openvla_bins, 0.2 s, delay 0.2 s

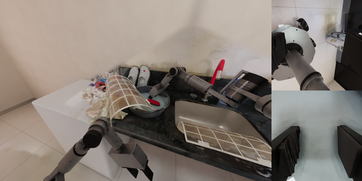R 137 55 775, -30 57 76, 76 -34 55, 42. L 29 367 404, 54 82 21, 76 -36 -54, 72. Base. Camera 477, 1 -87 -50

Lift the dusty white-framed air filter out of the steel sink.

128 128 128 128 128 128 206 128 128 128 128 128 128 255 128 128 128
